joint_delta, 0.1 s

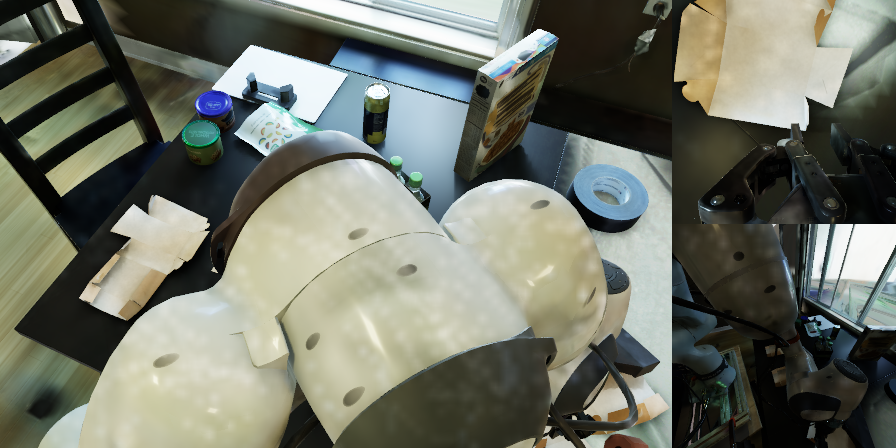R joints -46 26 -6 -129 -25 154 -159, 308 -434 100, -17 -15 -97, -73 -64 23, 33. Camera 0 -175 955, 56 14 -81, 24 -97 0

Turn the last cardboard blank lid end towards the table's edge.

R502565483521489546510501
